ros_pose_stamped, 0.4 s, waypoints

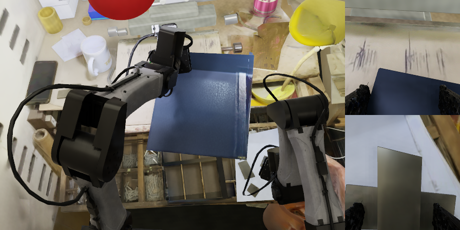R 299 -215 -207, 60 -13 -79, -32 -94 -9, 64. L 493 125 127, 80 3 -60, 11 -99 8, 61. Camera -111 24 816, 51 11 -86, 7 -99 -8
right_pose: {position: {x: 0.2995, y: -0.2151, z: -0.2071}, orientation: {x: 0.930, y: -0.169, z: 0.327, w: 0.013}}
right_gripper: {position: 0.0636}
left_pose: {position: {x: 0.4931, y: 0.1250, z: 0.1271}, orientation: {x: 0.893, y: 0.066, z: 0.445, w: 0.013}}
left_gripper: {position: 0.0611}

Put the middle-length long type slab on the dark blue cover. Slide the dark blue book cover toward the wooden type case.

right_pose: {position: {x: 0.2996, y: -0.2151, z: -0.2070}, orientation: {x: 0.930, y: -0.169, z: 0.326, w: 0.013}}
right_gripper: {position: 0.0627}
left_pose: {position: {x: 0.4817, y: 0.0940, z: 0.1242}, orientation: {x: 0.897, y: 0.071, z: 0.435, w: 0.038}}
left_gripper: {position: 0.0597}
